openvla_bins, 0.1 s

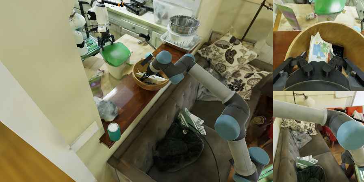R 64 -104 1203, -32 29 90, 64 -64 43, 85. Camera 1726, 0 -63 -78

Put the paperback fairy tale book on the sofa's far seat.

129 126 127 132 130 125 255
